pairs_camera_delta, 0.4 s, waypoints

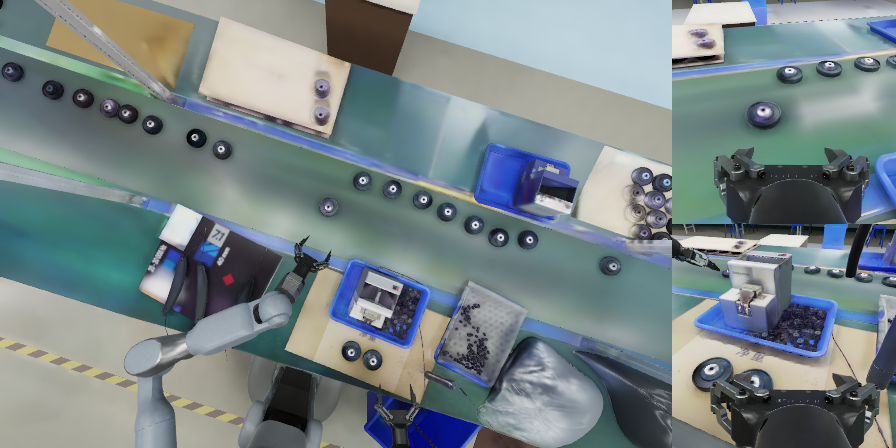R 207 557 959, 2 -79 62, 100 4 1, 103. L -58 70 1003, 41 -61 67, 85 53 -3, 93. Camera 1082, 0 -5 -100

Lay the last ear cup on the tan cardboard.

L: position x=+7 y=-87 z=+18 rotation rx=-0.1 ry=-0.3 rz=-8.1 grip=+1
